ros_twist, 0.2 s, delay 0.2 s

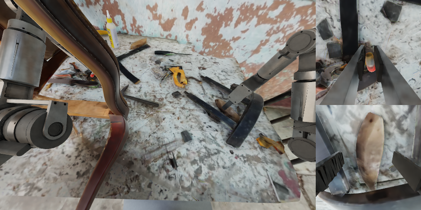R 520 -278 54, 1 1 -100, 51 -86 0, 74. L 721 394 61, 24 -21 -95, -64 -77 1, 13. Camera 243 122 482, 53 -10 -84, -5 -100 8

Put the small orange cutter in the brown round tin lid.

right_twist: {linear: {x: 0.011, y: -0.001, z: -0.034}, angular: {x: -0.01, y: 0.01, z: -0.17}}
right_gripper: {position: 0.074}
left_twist: {linear: {x: 0.010, y: 0.010, z: -0.037}, angular: {x: 0.00, y: 0.00, z: 0.00}}
left_gripper: {position: 0.009}
